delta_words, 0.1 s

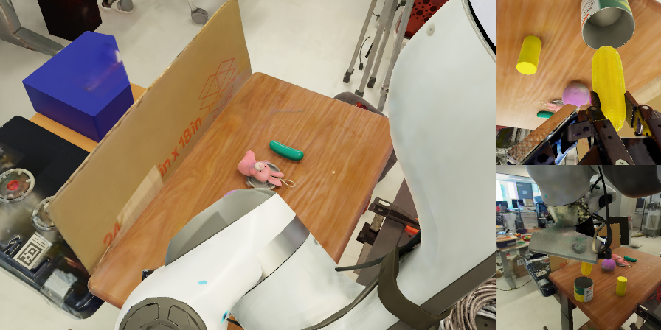R -60 653 337, 0 81 58, -100 -1 1, 28. Camera 797, 0 78 63, 100 0 0

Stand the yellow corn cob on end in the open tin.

R left 5 down 7 near 10 tipaway 3 tipright 1 close 28
